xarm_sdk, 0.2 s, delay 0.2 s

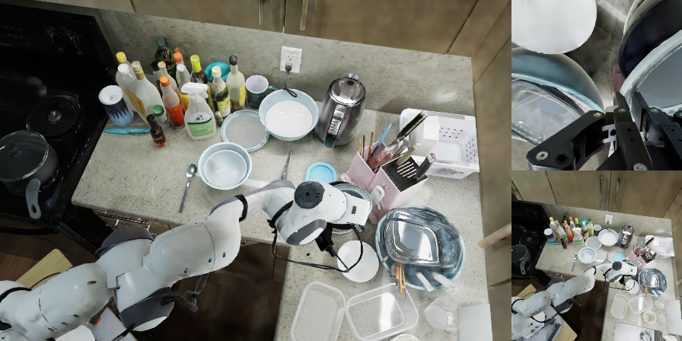R 827 -409 143, 46 -31 -83, 44 90 -9, 12. Camera 325 -451 1223, 34 31 -89, 66 -75 -1
arm.set_servo_cartesian([826.8, -409.1, 143.1, -173.5, 33.3, 157.6])
arm.set_gripper_position(118)

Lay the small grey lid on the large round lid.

arm.set_servo_cartesian([805.1, -337.7, 184.4, -176.4, 28.7, 156.7])
arm.set_gripper_position(0)
